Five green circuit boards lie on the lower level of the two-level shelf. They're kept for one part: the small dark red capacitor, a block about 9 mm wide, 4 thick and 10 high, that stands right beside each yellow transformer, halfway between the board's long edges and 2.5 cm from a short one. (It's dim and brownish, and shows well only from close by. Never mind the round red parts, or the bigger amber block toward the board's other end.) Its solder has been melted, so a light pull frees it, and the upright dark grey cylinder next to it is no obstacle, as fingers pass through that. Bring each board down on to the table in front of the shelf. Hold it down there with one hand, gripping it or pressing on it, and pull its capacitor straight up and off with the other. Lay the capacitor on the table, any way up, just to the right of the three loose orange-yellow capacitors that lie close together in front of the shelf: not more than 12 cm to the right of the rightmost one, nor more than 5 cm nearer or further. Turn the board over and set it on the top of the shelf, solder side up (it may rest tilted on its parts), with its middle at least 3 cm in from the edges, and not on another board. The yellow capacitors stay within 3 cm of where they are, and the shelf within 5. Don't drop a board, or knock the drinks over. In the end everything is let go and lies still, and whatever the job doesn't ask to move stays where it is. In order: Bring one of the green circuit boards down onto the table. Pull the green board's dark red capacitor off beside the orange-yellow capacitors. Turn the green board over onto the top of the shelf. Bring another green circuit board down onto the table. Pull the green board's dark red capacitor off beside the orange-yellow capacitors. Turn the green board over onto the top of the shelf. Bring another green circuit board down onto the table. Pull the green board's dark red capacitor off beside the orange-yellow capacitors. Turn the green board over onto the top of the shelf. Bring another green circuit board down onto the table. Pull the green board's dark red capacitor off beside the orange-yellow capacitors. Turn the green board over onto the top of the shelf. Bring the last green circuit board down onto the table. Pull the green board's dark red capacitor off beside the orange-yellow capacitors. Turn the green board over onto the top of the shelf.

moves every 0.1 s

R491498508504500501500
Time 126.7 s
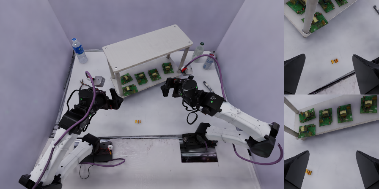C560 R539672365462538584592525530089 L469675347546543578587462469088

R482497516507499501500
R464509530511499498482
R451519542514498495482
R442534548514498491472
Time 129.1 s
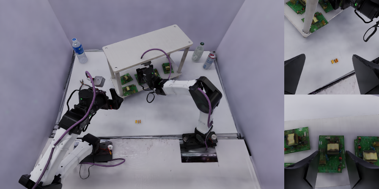C560 R504704409466538586593500536048 L469675347546543578587462469088

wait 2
R499502501
R498503503501500500500
R496508508
R495513512
R495517514
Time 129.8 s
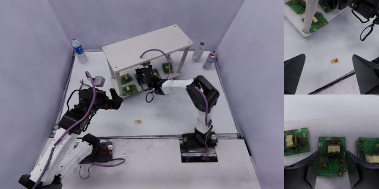C560 R503707411467538586593499536048 L469675347546543578587462469088

R496518514
R497514511
R498510508500500501500
R498503505
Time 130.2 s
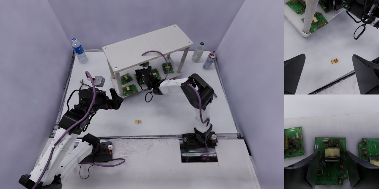C560 R503713414467539586593499536048 L469675347546543578587462469088

R498498503
R498497501
R499498500
hold
hold
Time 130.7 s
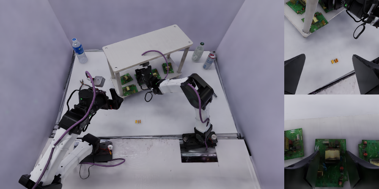C560 R502713414467538586593499536048 L469675347546543578587462469088

R499499500500500500465 L512497503510512500494
R499499500500500500465 L524494506519524499494
R500499500500500500474 L533509513532538501476
R500500500500500500485 L538518518543548503480
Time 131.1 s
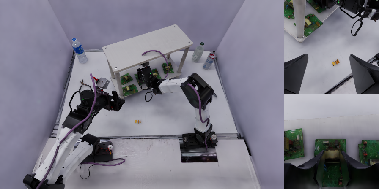C560 R502713414467538586593499536028 L474681349559537572581467451071

R500500499500500500485 L538534521548553505466
R500501499500500500485 L539540521550555507479
R501498499499500499490 L537548520545553505466
R502496498 L534553519540551504480
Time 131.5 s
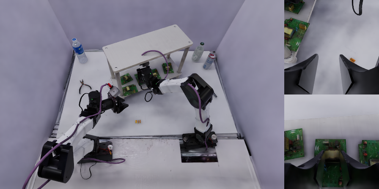C560 R502713414467538586593499536028 L482706356584529545551484415032

R502488498 L525544515528539501480
R502480498499501499490 L516535511517527500493
R505475490500501500490 L509501510517516497495
R508470481502501502490 L507482514517510496500
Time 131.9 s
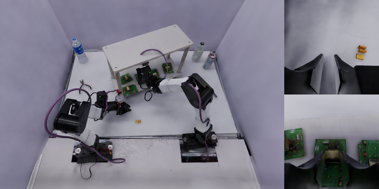C560 R503711414467540586593498536028 L486724356592530525529490405019

R511471463503496503490 L505480511513507496500
R514477448503492503490 L503484508509505496500
R514488430501481501490 L502486507507504497500
R511491422501471501490 L502487506506503497500
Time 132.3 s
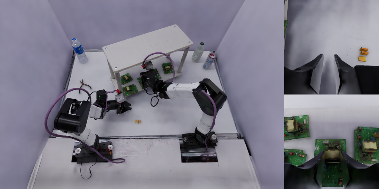C560 R508707400460540582590499544028 L487721358594526524526496403019

R509492419502460502490 L501490505505502498500
R506490419504454504490 L501493503503502498500
R495496427505446505490 L500496501
R489505435506440505490 L500498501
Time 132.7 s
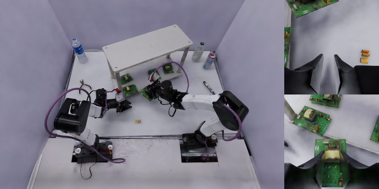C560 R511706378429539559565501576028 L487719359595523522523499403019

R485517449505438503490
R485527452505436502490
R483533457503440502490
R483532462502444503490
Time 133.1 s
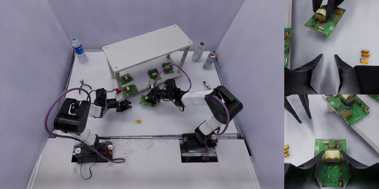C560 R509717369410540516519503598028 L487719359595523522523499403019

R483520477503458505490
R486515487504471505490
R494518490502484503490
R499521491500491501490
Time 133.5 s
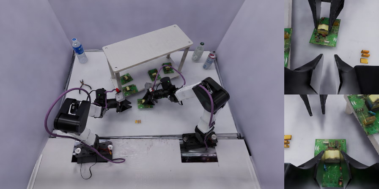C560 R505724368408538494494500600028 L487719359595523522523499403019

R501518492499495501490
R502514491498496501490
R502507491498496501490
R503505490498496501490
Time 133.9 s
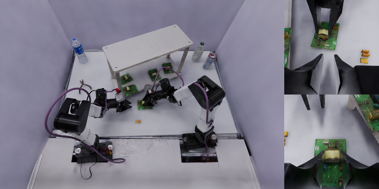C560 R504727368408538493493500600028 L487719359595523522523499403019

R504503490498496501490
R504503490498497501490
R504503490497497501490
R504504490497497501490
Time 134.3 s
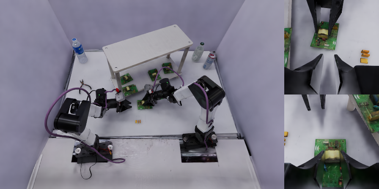C560 R504727368407537492492500600028 L487719359595523522523499403019

R504505490497497500490
R504505491497498499490
R502504493
R502503496
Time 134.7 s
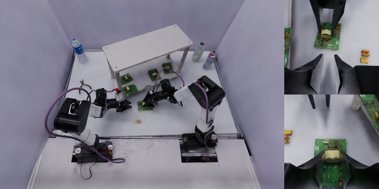C560 R505728366407537490490501599028 L487719359595523522523499403019

R501502498
R501501498
hold
hold
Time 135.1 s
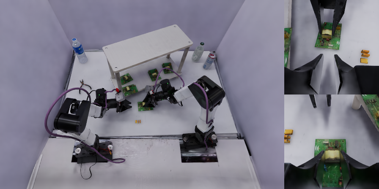C560 R505728366408537489490502599028 L487719359595523522523499403019

hold
hold
hold
hold
R499499501 L505499503501501499500
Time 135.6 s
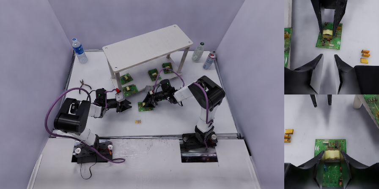C560 R505728365408537489490503599028 L487719359595523522523499403019

R499500501 L509498505503503498500
L520501510504506496500
L530502514505510495500
L536504515505511494500
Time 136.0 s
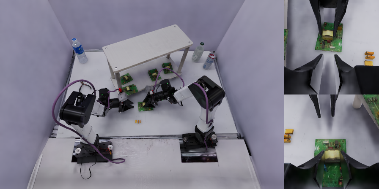C560 R505728365408537489490503599028 L492724361596523518519498402019

L535504514504510494500
L528504508503507495500
L522504505503505496500
L515502501502503497500
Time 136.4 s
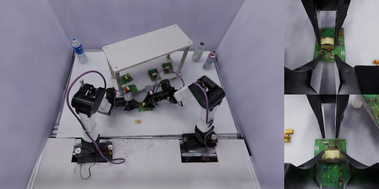C560 R505728365408537489490503599028 L500728363597520511512498401019

L511501500501502498500
L507498502
L506496502
L505495503
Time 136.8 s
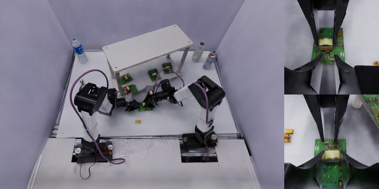C560 R505728365408537489490503599028 L501729363597520511511498401019

L504495502
L504496502
L504496502
L504496502
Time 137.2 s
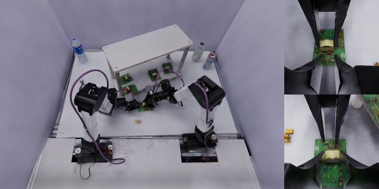C560 R505728365408537489490503599028 L501729363598519511511499401019

L502498501
hold
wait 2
L501501500
L501501501501500500500
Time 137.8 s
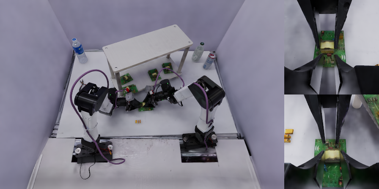C560 R505728365408537489490503599028 L502728364598518511511499401019

L502504501
L502507501
L503507501
L503506501500500500500
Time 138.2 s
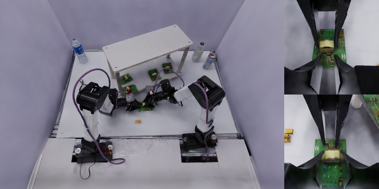C560 R505728365408537489489503599028 L502730364598518510511499401019

L504502502
L505502501
L505501500
L505500500
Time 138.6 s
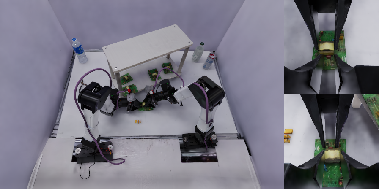C560 R505728366408538490490502599028 L504731364598518510510499401019

L503500500
hold
hold
hold
